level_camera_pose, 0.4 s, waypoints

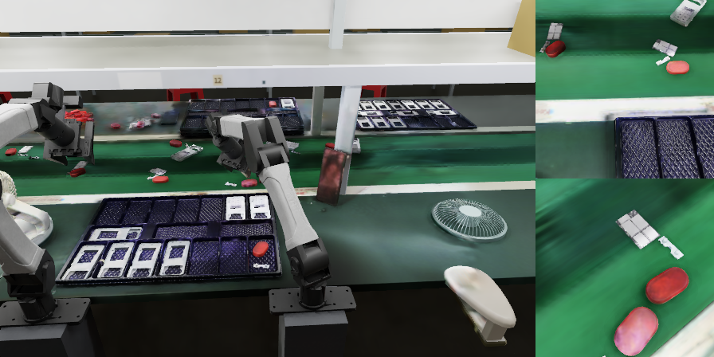R -100 610 1160, 33 72 60, 83 8 -55, 74. L -529 460 942, -2 67 74, 100 -1 3, 73. Camera 677, 0 48 88, 100 0 0
R475652540533572560583508445074 L368615486498567574600499503073

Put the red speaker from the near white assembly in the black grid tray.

R477656540536572559582506442074
